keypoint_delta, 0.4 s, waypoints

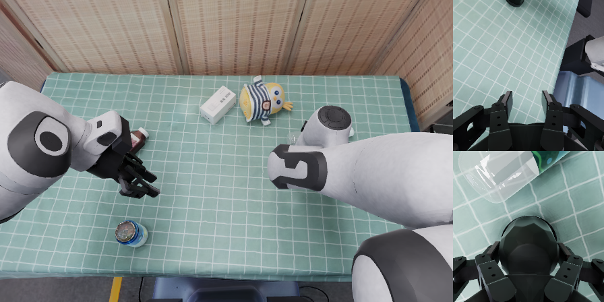R 220 824 280, 0 100 -1, 89 0 -45, 71. L -184 613 172, 53 83 -18, 35 -41 -84, 40. Camera 865, -1 92 38, 100 1 0

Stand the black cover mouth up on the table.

R502467501535499481463500516 L517550529547449510546469484
